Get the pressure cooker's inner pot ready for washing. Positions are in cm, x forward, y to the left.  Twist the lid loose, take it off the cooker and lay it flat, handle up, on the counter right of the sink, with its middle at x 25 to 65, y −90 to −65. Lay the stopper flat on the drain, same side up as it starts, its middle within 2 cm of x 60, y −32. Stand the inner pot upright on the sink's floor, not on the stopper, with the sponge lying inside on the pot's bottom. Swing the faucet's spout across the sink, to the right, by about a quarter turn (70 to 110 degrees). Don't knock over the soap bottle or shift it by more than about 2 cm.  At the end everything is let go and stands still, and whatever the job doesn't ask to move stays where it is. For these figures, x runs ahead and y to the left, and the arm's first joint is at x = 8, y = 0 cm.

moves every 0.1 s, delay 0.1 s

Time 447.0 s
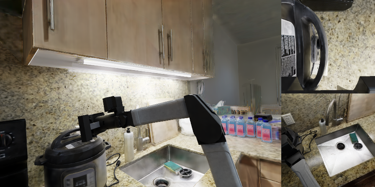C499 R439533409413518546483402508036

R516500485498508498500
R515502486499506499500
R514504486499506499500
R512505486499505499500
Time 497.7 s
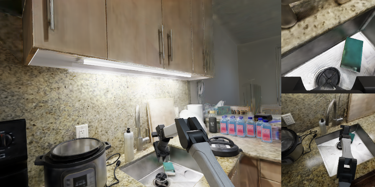C499 R527613475485576563597500523031

R490445453505490503500
R487433471509491504500
R480417478515488507500
R476416475516487507500
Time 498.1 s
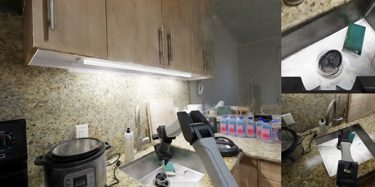C499 R527606461483577561596500528031

R476424456512485506500
R469425453510485506500
R474440469508488506500
R473442468507488505500
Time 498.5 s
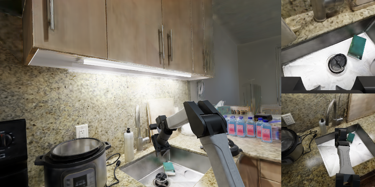C499 R521591450474572565593500537031

R472445463504489504500
R467440454503488503500
R461433450503488504500
R473445462502491503500
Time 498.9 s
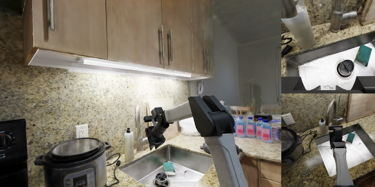C499 R512578442466567566589500546031

R476441465503493504500
R476439464503494504500
R469433458503493503500
R475442464503494503500
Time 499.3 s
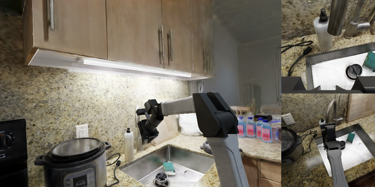C499 R499564433457565563583500556031

R474443465505495504500
R474450465504496503500
R470456468505496502500
R464459470506495502500
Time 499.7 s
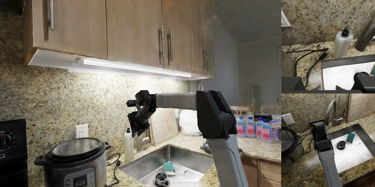C499 R488553426451560563579499562031

R466470475505496501500
R483484485
R482493490501500499500
R478496490502499499500
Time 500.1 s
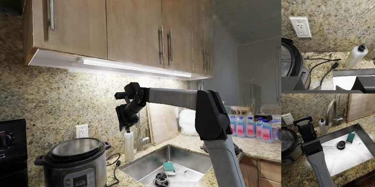C499 R475544419445554564574496567031

R468493488504497500500
R461491488506496501500
R459488492508496502500
R462486497509498503500
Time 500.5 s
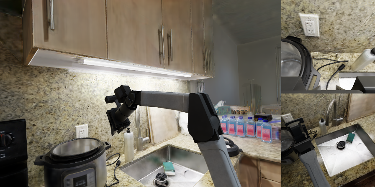C499 R464548415444555562571493570031

R474484501508499504500
R479483502508499504500
R482482503507499504500
R481481503507499504500
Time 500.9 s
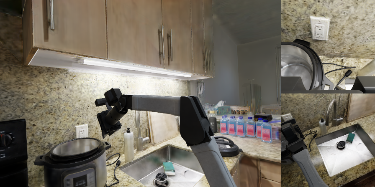C499 R455549414442552563569490572031

R481483500507498503500
R485485499506498503500
R488484499506498503500
R490483501505499503500
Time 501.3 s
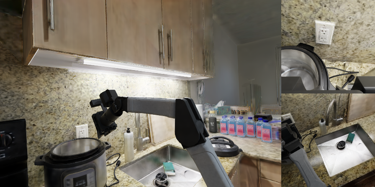C499 R449550414441549564568488573031

R490482501505499503500
R489483500505499503500
R490485499505499503500
R493485499504499503500
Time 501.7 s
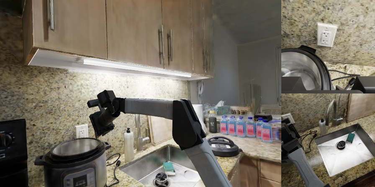C499 R446550414440548564567487573031

R496484500503499503500
R498484501503499503500
R499484501503499502500
R499484501503499502500
R499484501503499502500
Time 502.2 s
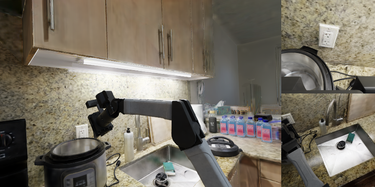C499 R445549414439546564567486573031

R500486500502500502500
R501492500
R501497499
hold
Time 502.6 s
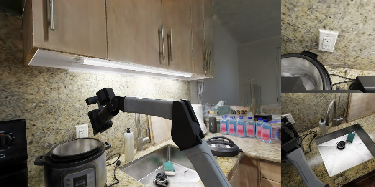C499 R445546415438544565567486573031

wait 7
R501501499
hold
R497509502500498500500
R492517504
R490523506500497500500
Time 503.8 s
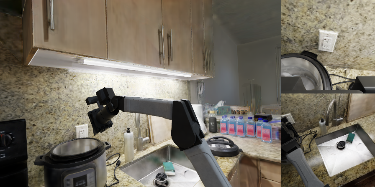C499 R445546414438544565567486573031

R487528507500497500500
R487528507500497500500
R487528507500497501500
R489522506
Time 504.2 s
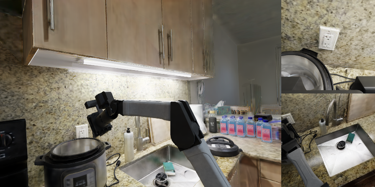C499 R443550415439545565567485573031

R490520506500497502500
R490517506500497502500
R490518505500497502500
R491520505
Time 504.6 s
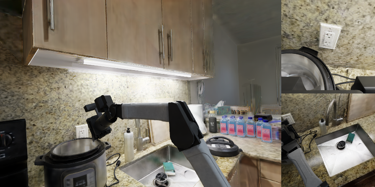C499 R442553416439544565567485573031

R491522505
R491523505
R491520505
R492517504
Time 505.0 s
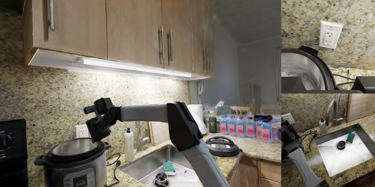C499 R441556417438544565567485573031

R493515503
R494514503
R495514503
R495514502
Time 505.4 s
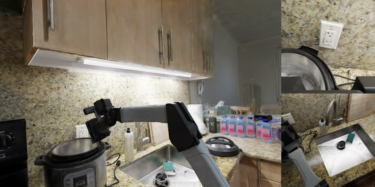C499 R441557417438543565566485573031

R496512503
R497508502
R498503501
R499503501
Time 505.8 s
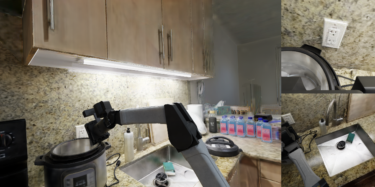C499 R439559417436543563565486575031

R501504501
R501504501
R501503501
R502503501
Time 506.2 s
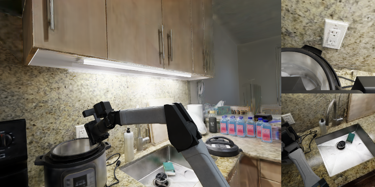C499 R439559417435543563564486575031

R502503501
R502503501
R502503501
R502503501
R502503501
R502503501
R502503501
R502503501499501499468
R502503501499501499468
R499504497498500499482
